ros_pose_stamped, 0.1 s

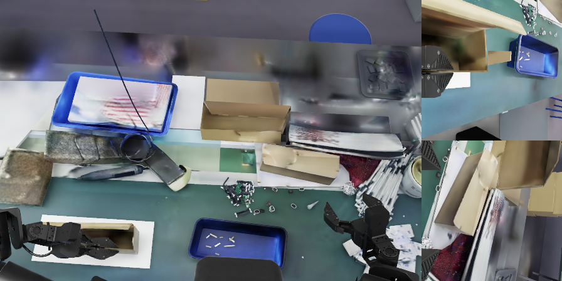R 377 -343 172, 79 21 -58, 28 -96 3, 108. L 199 333 88, 1 -72 -70, -100 0 0, 3. Camera 41 44 1284, 41 1 -91, 5 -100 1
right_pose: {position: {x: 0.3766, y: -0.3428, z: 0.1721}, orientation: {x: -0.879, y: -0.133, z: -0.456, w: 0.052}}
right_gripper: {position: 0.1078}
left_pose: {position: {x: 0.1994, y: 0.3328, z: 0.0880}, orientation: {x: 0.652, y: -0.650, z: 0.277, w: 0.273}}
left_gripper: {position: 0.0026}

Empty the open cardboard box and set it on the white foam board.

left_pose: {position: {x: 0.2003, y: 0.3327, z: 0.0789}, orientation: {x: 0.653, y: -0.648, z: 0.280, w: 0.274}}
left_gripper: {position: 0.0000}
